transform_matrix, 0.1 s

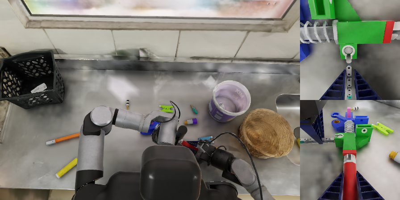R 273 -161 28, 45 78 -43, 86 -50 0, 24. L 260 -40 31, 2 -1 -100, -51 -86 -1, 18. Camera 7 32 1181, 40 0 -92, 3 -100 1
right matrix: 0.221 0.863 0.454 0.273 0.370 -0.505 0.780 -0.161 0.902 -0.005 -0.431 0.028; gripper: 0.024
left matrix: 0.860 -0.509 0.021 0.260 -0.509 -0.861 -0.006 -0.040 0.021 -0.006 -1.000 0.031; gripper: 0.018

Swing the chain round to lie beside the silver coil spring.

right matrix: 0.222 0.863 0.453 0.273 0.371 -0.505 0.779 -0.162 0.901 -0.005 -0.433 0.028; gripper: 0.000
left matrix: 0.860 -0.509 0.022 0.246 -0.509 -0.861 -0.002 -0.031 0.020 -0.009 -1.000 0.033; gripper: 0.017
